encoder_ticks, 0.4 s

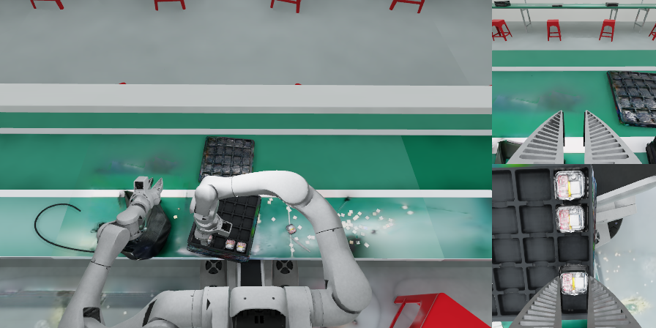R joints 18 12 -107 -82 -43 64 31, 315 185 115, 2 9 -100, -97 24 0, 41. L joints 120 60 -37 -128 -84 46 24, 545 414 194, 82 -1 -58, -1 -100 0, 30. Camera -94 34 1341, 54 -1 -84, -1 -100 1
2252,2181,834,1120,1561,2781,2397,41,3411,2734,1627,597,1097,2567,2323,30

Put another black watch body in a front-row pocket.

2249,2182,830,1122,1556,2779,2395,36,3411,2734,1627,597,1097,2567,2323,31
